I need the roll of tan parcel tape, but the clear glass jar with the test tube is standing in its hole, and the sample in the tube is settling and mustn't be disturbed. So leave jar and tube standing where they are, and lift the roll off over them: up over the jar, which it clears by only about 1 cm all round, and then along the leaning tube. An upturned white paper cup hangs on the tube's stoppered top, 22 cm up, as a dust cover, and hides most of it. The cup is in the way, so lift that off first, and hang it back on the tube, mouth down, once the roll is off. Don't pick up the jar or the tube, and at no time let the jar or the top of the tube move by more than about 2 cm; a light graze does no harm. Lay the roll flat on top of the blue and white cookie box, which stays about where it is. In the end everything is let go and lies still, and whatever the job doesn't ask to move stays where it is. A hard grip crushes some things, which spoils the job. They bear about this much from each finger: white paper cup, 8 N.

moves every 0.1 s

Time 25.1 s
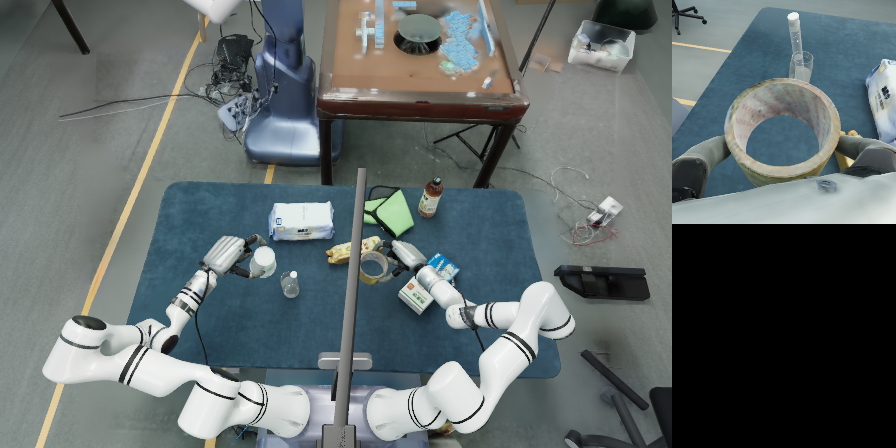C559 R539776380418556490485496599084e615697315 L455746370573567510504481598059e390678298

R536516506499505498490 L528512497
R524511504500503499490 L518507499
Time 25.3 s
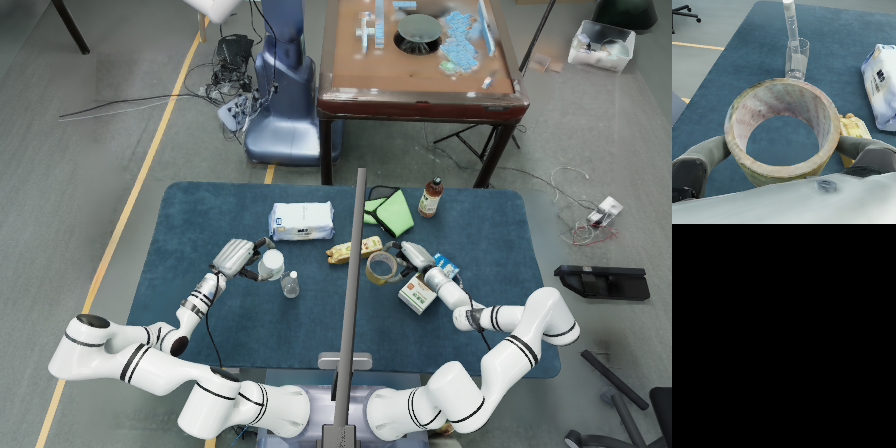C559 R546778381418557492488496599084e617698312 L459748369574567510504481598059e390682300

R523511503500503499490 L518509499
R529513503499503499490 L522512499
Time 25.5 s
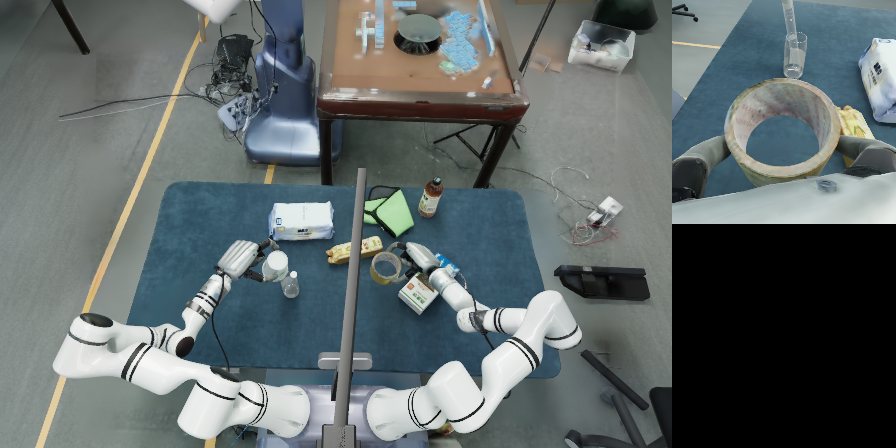C559 R550780381418557493490497599084e618699310 L463750369573568510504481598059e389686301

R536516505499504499490 L528513497
R525512503499502498490 L518508499
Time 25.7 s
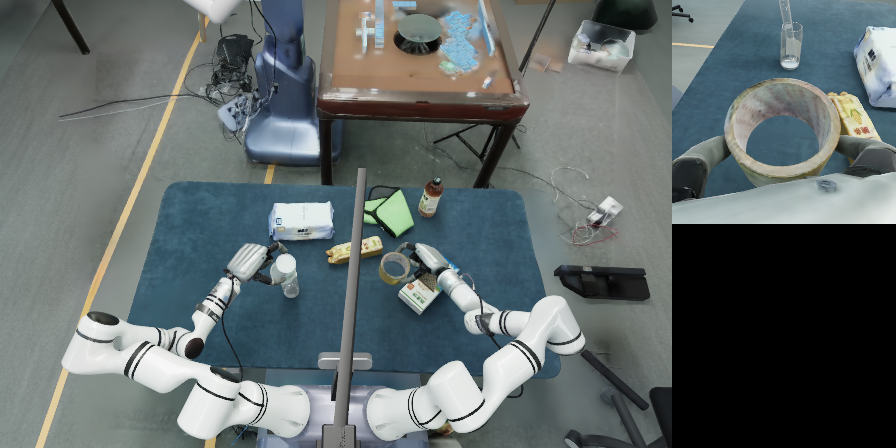C559 R556783382418557495492498600084e619700308 L467753368573567510504481598059e389691304

R524511503499503498490 L512510501
R529513503499504499490 L510515503
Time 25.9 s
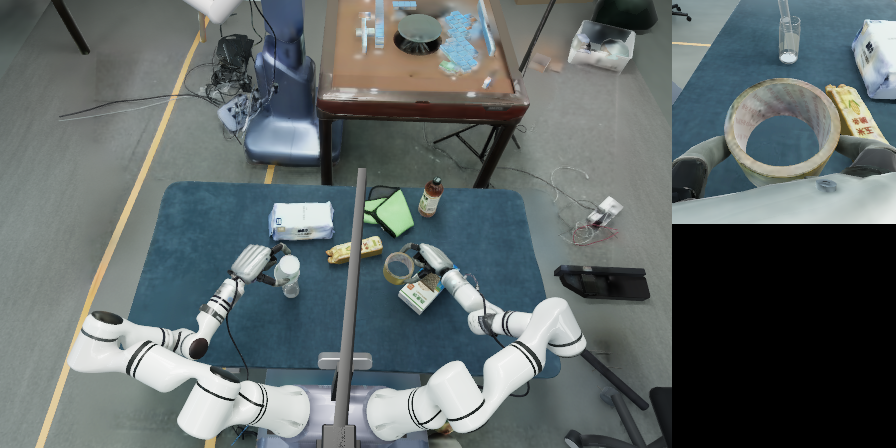C559 R561784382418557496494498600084e620701307 L469755368574567510504481598059e389694305

R536517504499505498490 L512518503
R524512502 L508512502
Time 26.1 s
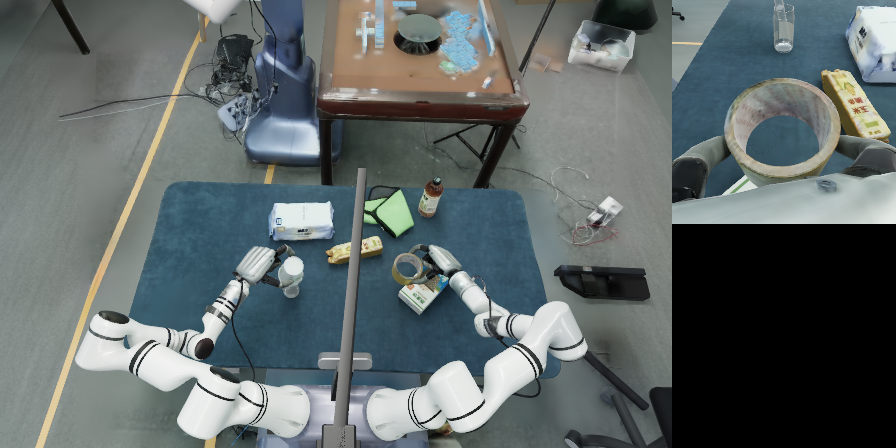C559 R567787383419558498497499600084e621702306 L472759369574567510504481598059e389699307

R523512502500502499490 L502514503
R528515503500502500490 L498520505
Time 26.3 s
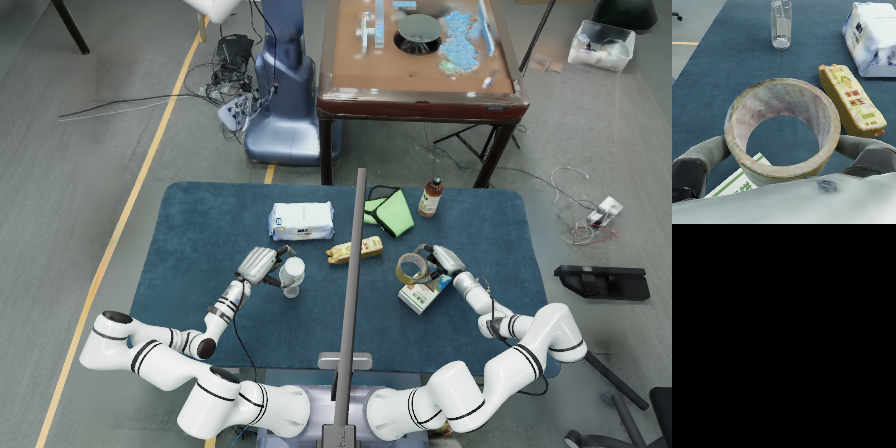C559 R572789384418557499499499600084e621704306 L472761370574566510504481598059e390702307

R535519503499503498490 L499524504
R533519504500502498490 L498526504
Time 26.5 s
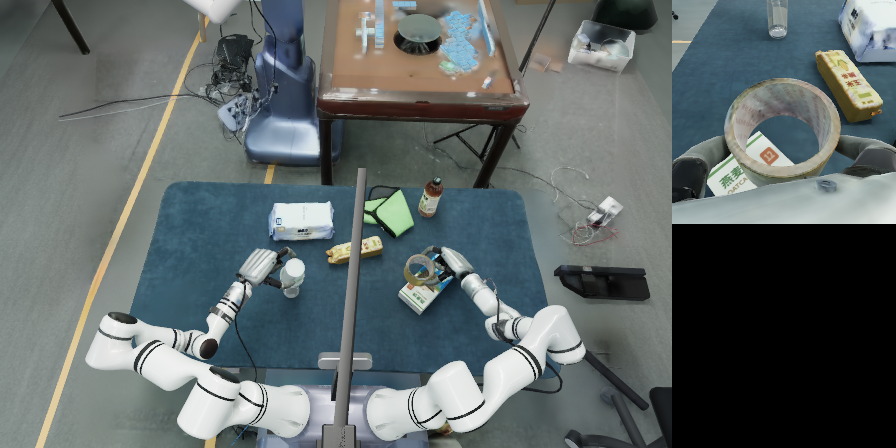C559 R578793384418558501501500600084e621706305 L471766371574566510504481598059e390706308

R530519504 L496526504
R525519501 L496523503
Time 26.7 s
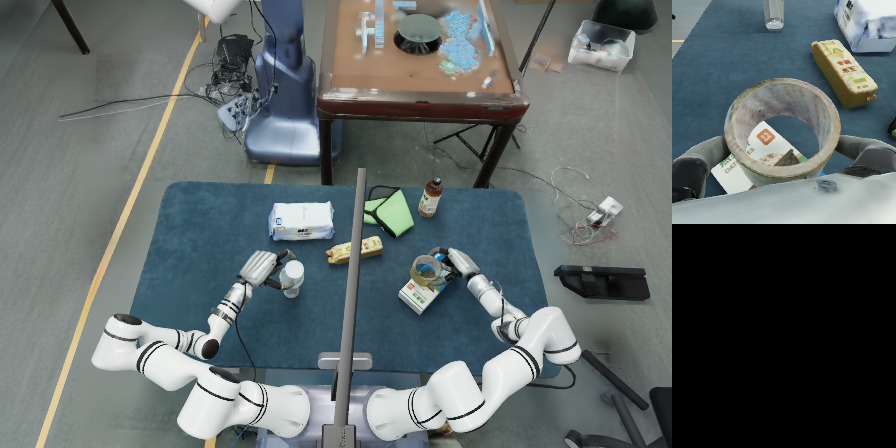C559 R584796385418558502502500600084e620710306 L470771372574566510504481598059e391710309

R519517501 L497519502
R514515501 L497517502
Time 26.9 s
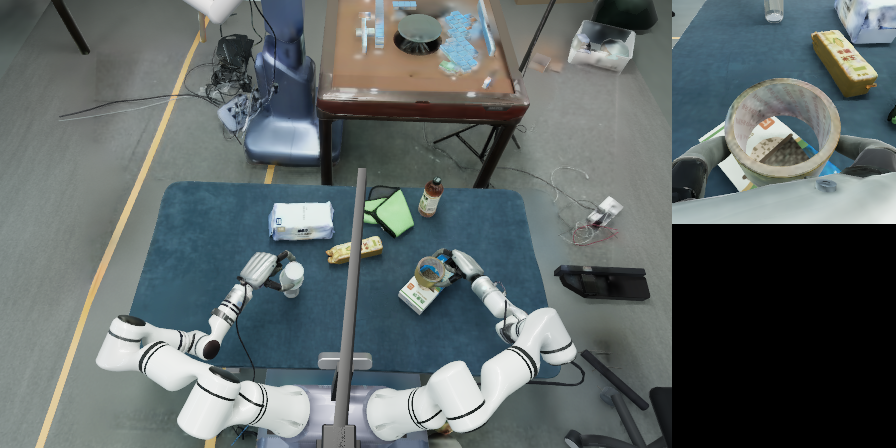C559 R588800385419558502502500600084e620713306 L470775372574566510504481598059e392713309

R511514501 L497515502
R508511500 L498513501
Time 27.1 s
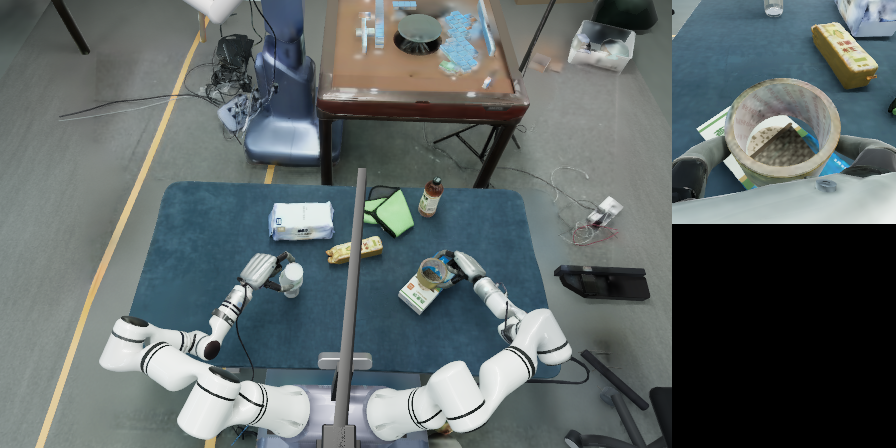C559 R590802385419558502502500600084e619715307 L469778373574566510504481598059e392715309

R505507500 L499508501
R502506500 L500507500
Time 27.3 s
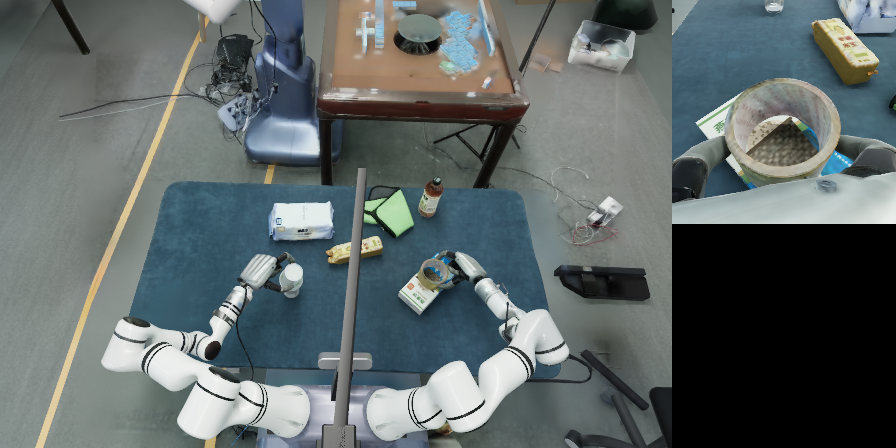C559 R591803385419559502501499600084e619717307 L469779373574567510504481598059e393716309

R501507500 L499507501
R501508499 L499507501
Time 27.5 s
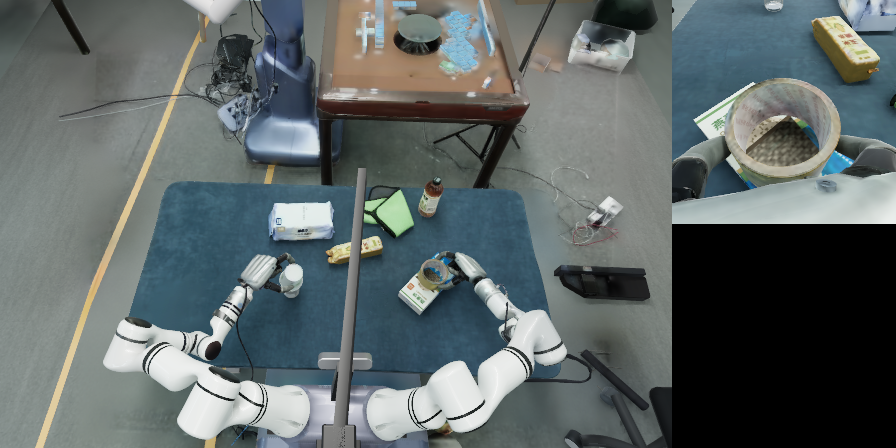C559 R591805386419559502501499600084e618718307 L469781373574566510504481598059e393717309

R501508499 L499507501
R501506500 L500506500
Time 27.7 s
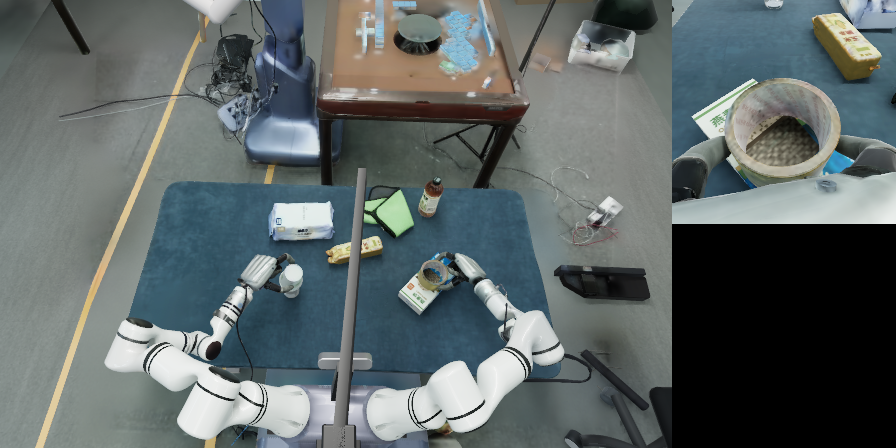C559 R591806386419559501501499600084e618720307 L469782374574567510504481598059e393718309

R500505499 L500505500
R500504499 L499504500
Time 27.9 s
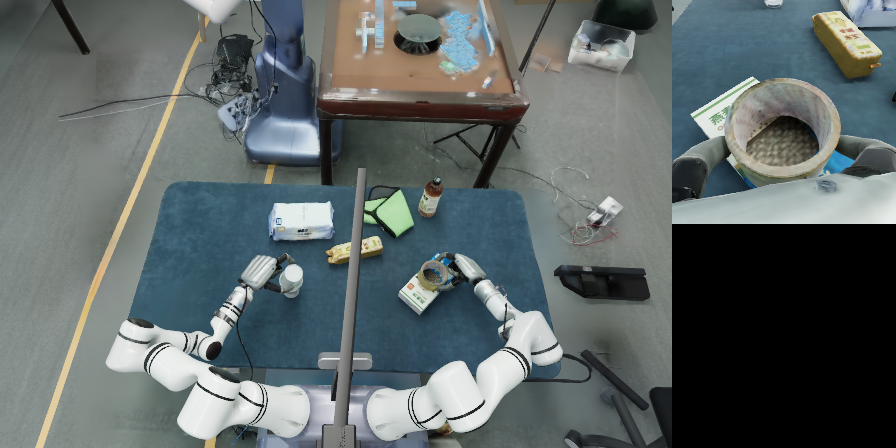C559 R591807386419559501501499600084e617721307 L469783374574566510504481598059e393718309

R500503499 L499503500
hold
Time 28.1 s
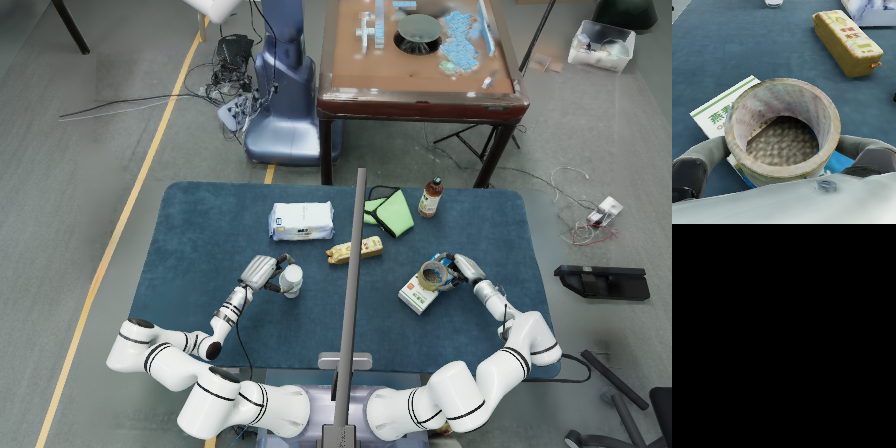C559 R591807386419559501501499600084e617721307 L468783374574567510504481598059e394719309

hold
hold
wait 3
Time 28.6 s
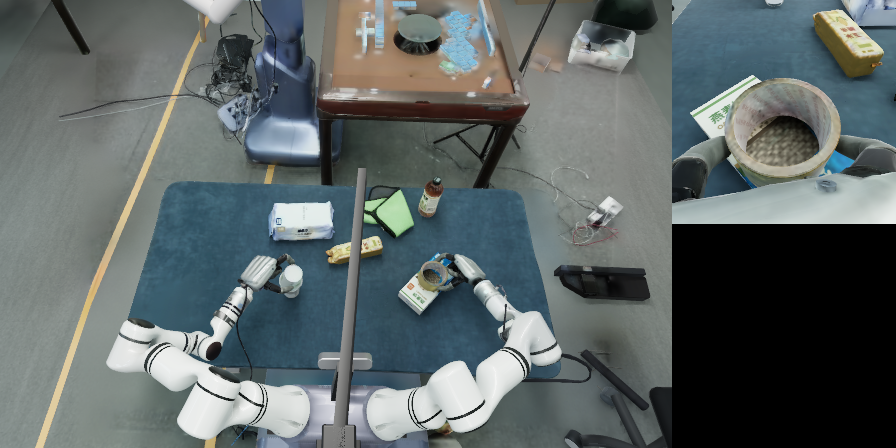C559 R591807385419559501501499600084e617721307 L468783374574566510504481598059e394719309

R500500500500500500515 L500500500500500500529
R500500500500501500515 L500500500500500500529
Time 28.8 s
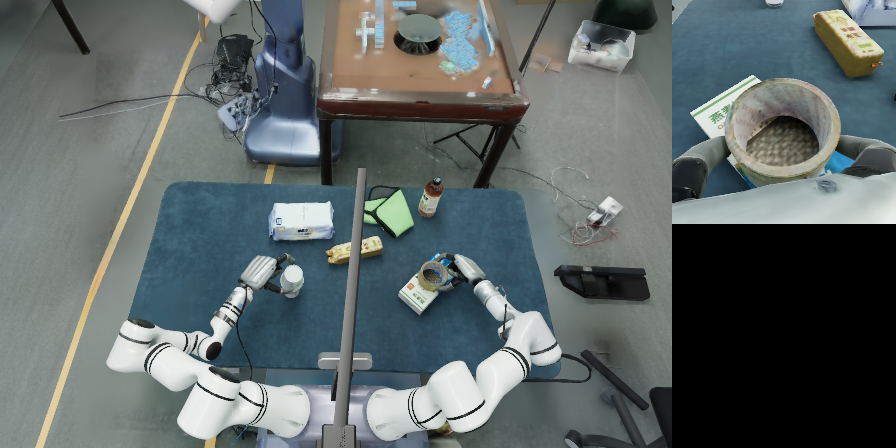C559 R591807385419559501501499600086e617721307 L468783374574566510504481598074e394719309

R500500500500501500511 L500500500500500500516
L500500500500500500505
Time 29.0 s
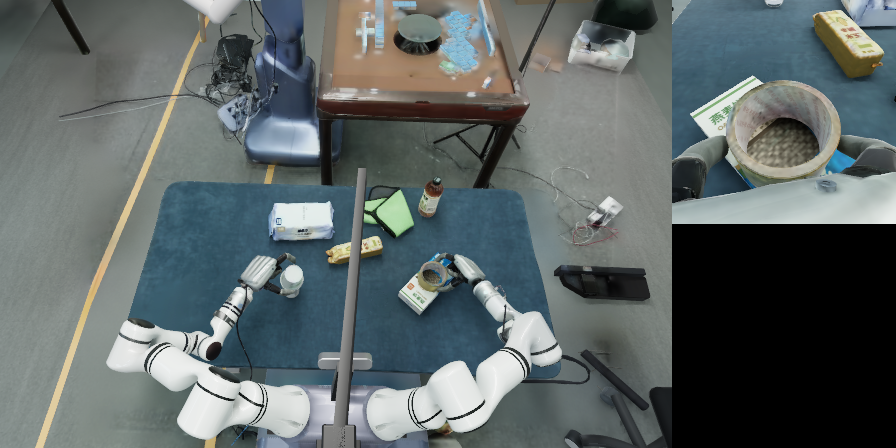C559 R591808385419559502502499600088e617721307 L468783374574566510504481598081e394719309

hold
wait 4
R503498500 L497498499
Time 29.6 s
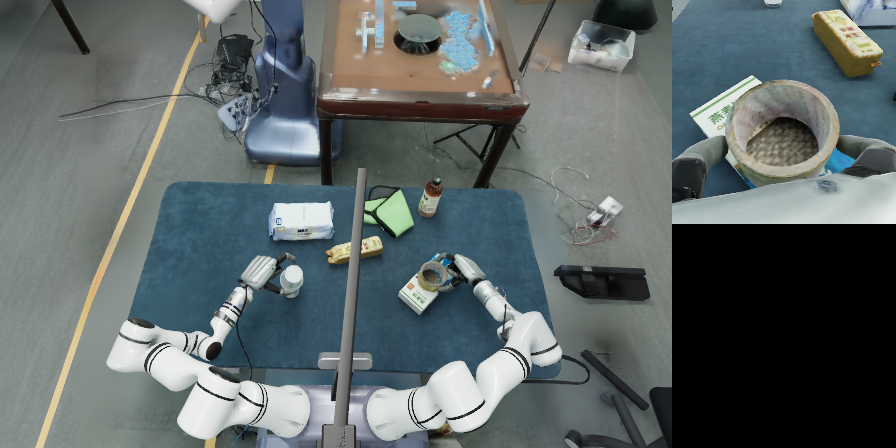C559 R591807385419559502502499600088e617721307 L468783374574566510504481598081e393719309

R506496500 L494496499
R512491500 L487490498500500500509
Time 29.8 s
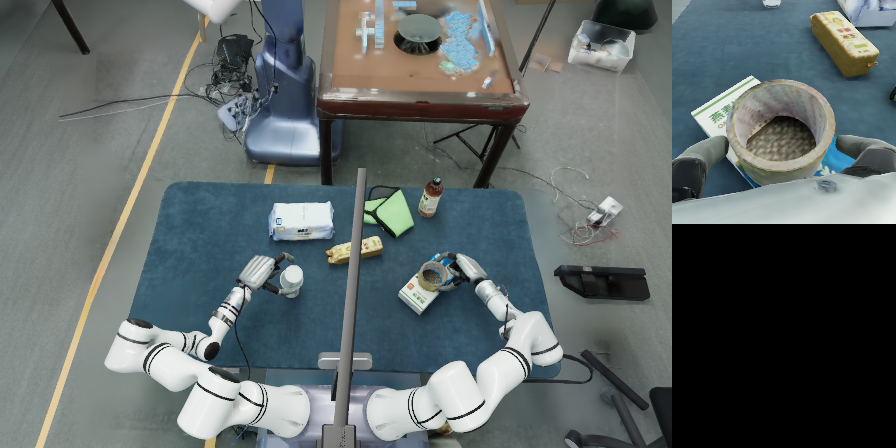C559 R593806386419558502503499600088e618720307 L467782374574566509504482598083e393717309

R516487499 L482486496500500500509
R522479500 L475482496501500501507
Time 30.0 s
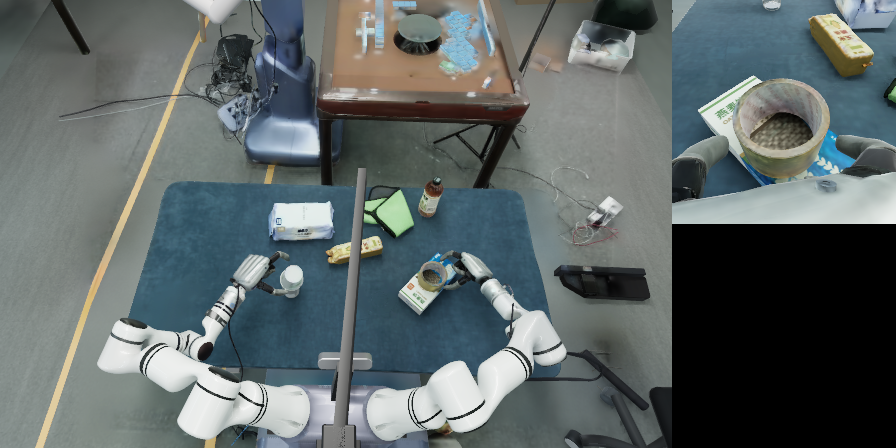C559 R596803385419558502503500600088e618718307 L463779373575566509504482598088e391713307

R525474500 L472480495
R526471501 L470478495
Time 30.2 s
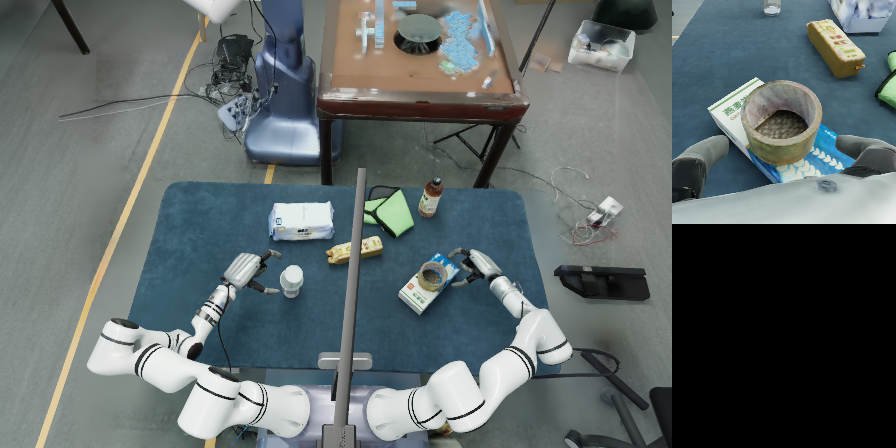C559 R602797385418558503503500600088e619714306 L457775372575566510504481598088e389708306

R524470500 L470479494
R517478499 L478484496
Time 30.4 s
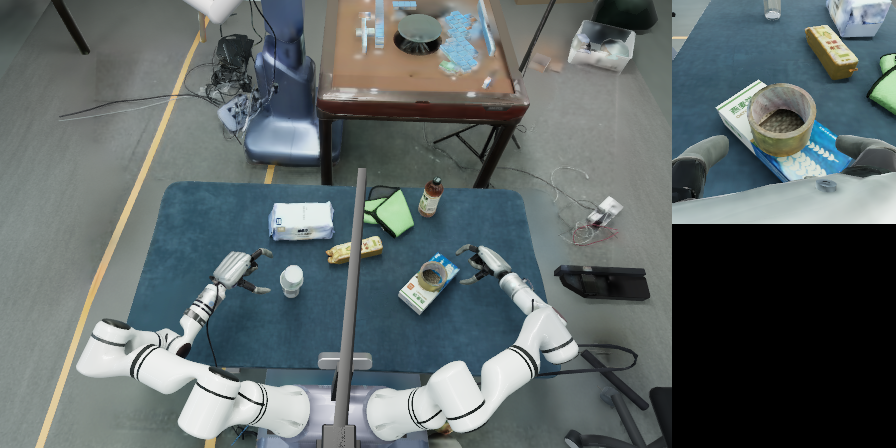C559 R607791385419558503503499600088e620710306 L451771371575566510504481598088e388703304

R512486499 L485490498
R504495499 L493495499
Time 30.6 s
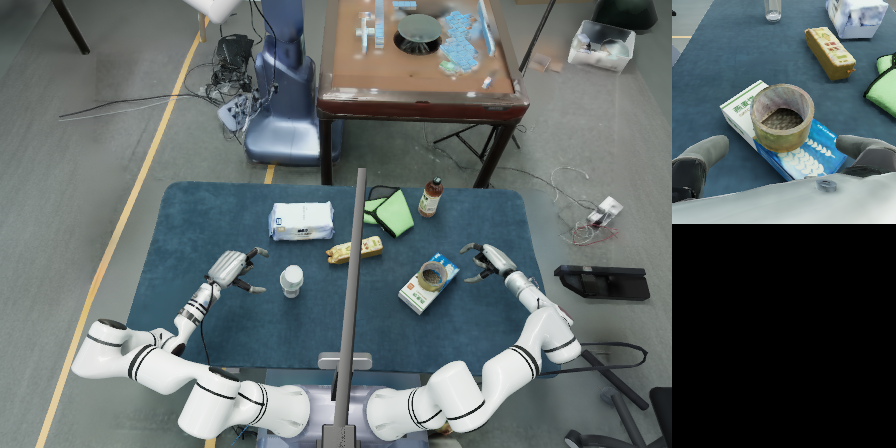C559 R609789385419558503503499600088e620709306 L449769371574566510504481598089e388700303

R501498500 L496498500
hold
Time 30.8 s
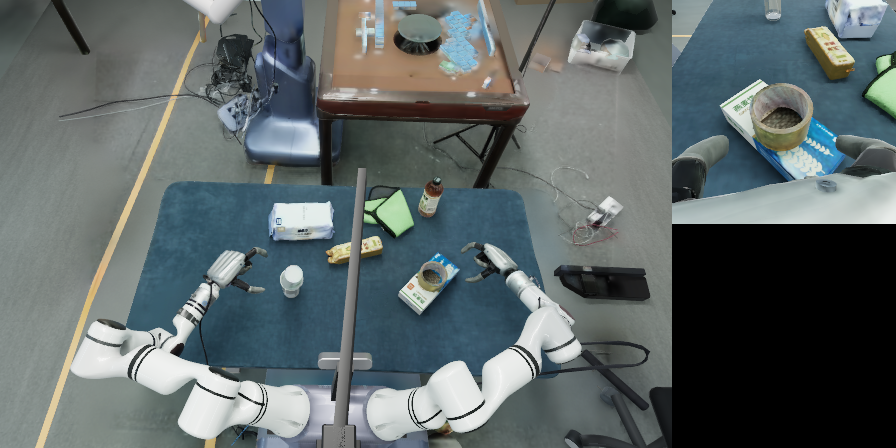C559 R609789385419559503503499600088e620709306 L449769371574566510504481598089e388700303

hold
hold
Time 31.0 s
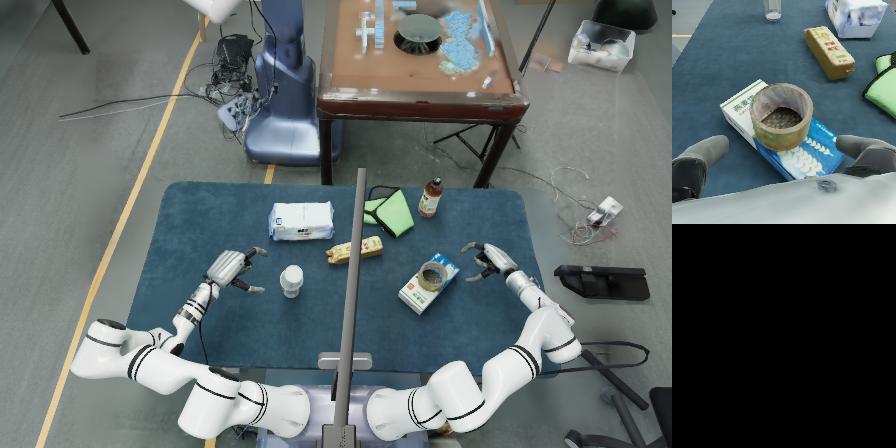C559 R609789385419559503503499600088e620709306 L449769371574566510504481598089e388700303

hold
hold
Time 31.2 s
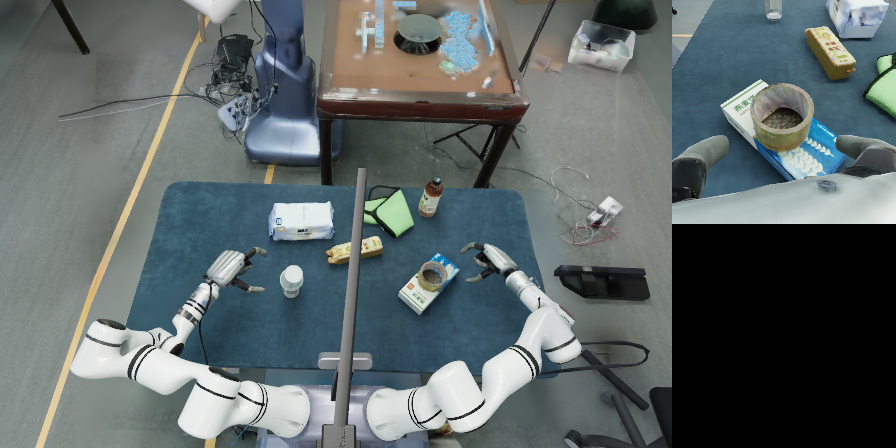C559 R609789385419559502502499600088e620709306 L448769371574567510504481598089e388700303

hold
hold
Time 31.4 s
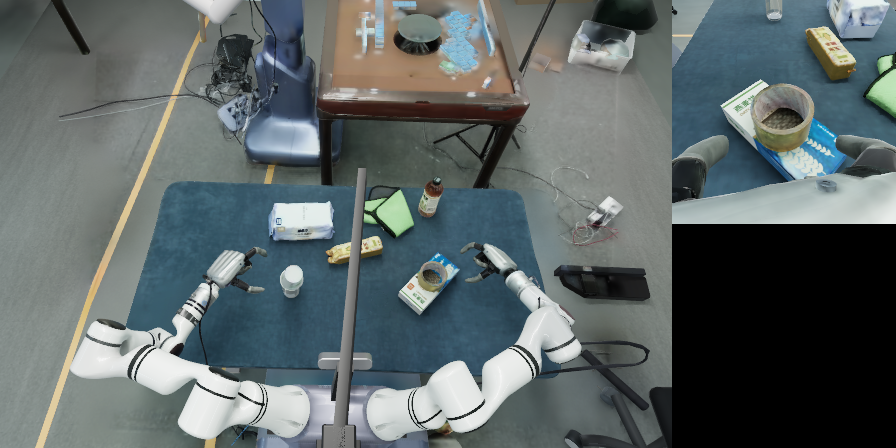C559 R609789385419559502502499600088e620709306 L448769371574567510504481598089e388700303

hold
hold
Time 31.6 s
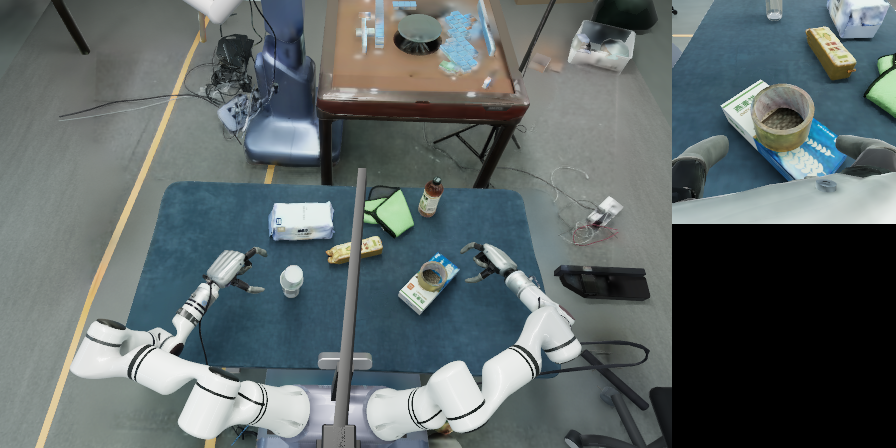C559 R609789385419559502502499600088e620709306 L448769371574567510504481598089e388700303

hold
hold
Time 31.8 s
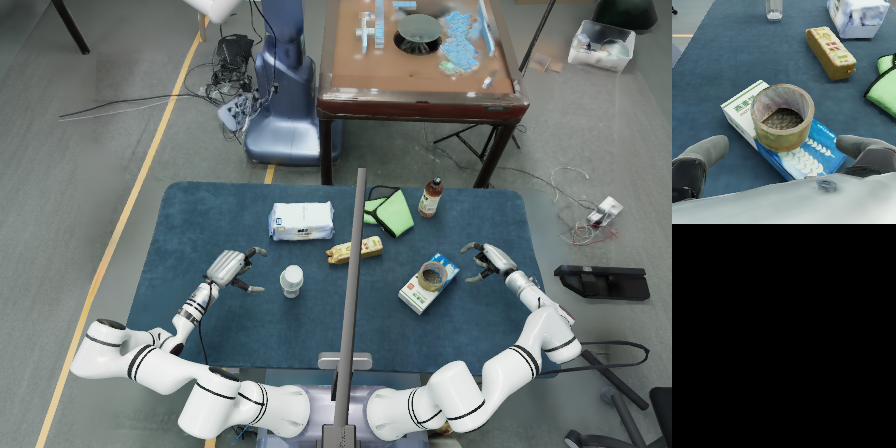C559 R609789385419559502502499600088e620709306 L448769371574567510504481598089e388700303

done
